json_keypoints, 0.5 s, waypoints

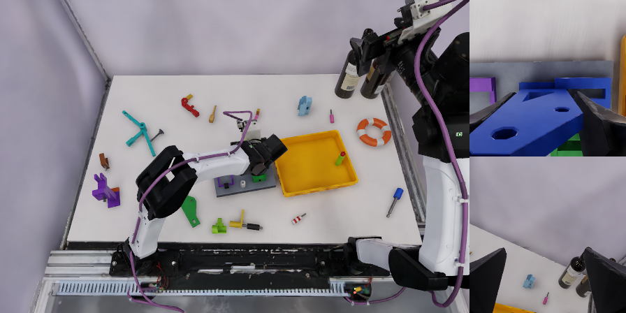R 327 -245 566, 94 34 8, 30 -92 26, 84. L 324 -6 57, 68 13 -72, 17 -99 -2, 57. Camera -170 12 970, 49 3 -87, 1 -100 -3
{"right": {"points": [214.9, -284.9, 555.9, 311.6, -196.8, 552.3, 343.4, -292.5, 579.3]}, "left": {"points": [243.0, -21.6, 143.5, 330.6, -43.6, 55.7, 317.7, 31.9, 57.3]}}

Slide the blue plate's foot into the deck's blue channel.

{"right": {"points": [214.8, -284.9, 556.0, 311.6, -196.8, 552.5, 343.4, -292.5, 579.5]}, "left": {"points": [250.5, -53.3, 150.0, 340.1, -75.4, 64.4, 326.3, -0.6, 64.4]}}
